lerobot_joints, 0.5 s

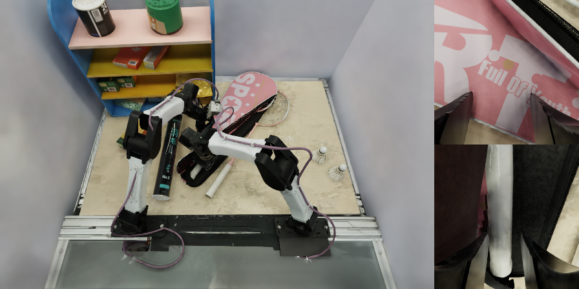R joints 58 124 97 -53 17 90, 253 75 40, 32 -2 -95, -54 -83 -17, 34. L joints -21 131 101 -39 47 60, 429 33 48, -3 -78 -63, -100 1 3, 60. Camera -166 10 954, 49 0 -87, 1 -100 0
{"right_j1.pos": 57.9, "right_j2.pos": 124.3, "right_j3.pos": 97.4, "right_j4.pos": -53.1, "right_j5.pos": 17.3, "right_j6.pos": 90.0, "right_grip.pos": 39, "left_j1.pos": -21.4, "left_j2.pos": 130.9, "left_j3.pos": 101.1, "left_j4.pos": -38.5, "left_j5.pos": 47.4, "left_j6.pos": 59.8, "left_grip.pos": 70}

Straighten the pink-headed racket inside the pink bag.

{"right_j1.pos": 57.9, "right_j2.pos": 124.3, "right_j3.pos": 94.9, "right_j4.pos": -51.9, "right_j5.pos": 17.3, "right_j6.pos": 90.1, "right_grip.pos": 40, "left_j1.pos": -22.6, "left_j2.pos": 131.6, "left_j3.pos": 100.8, "left_j4.pos": -37.9, "left_j5.pos": 45.7, "left_j6.pos": 58.9, "left_grip.pos": 70}
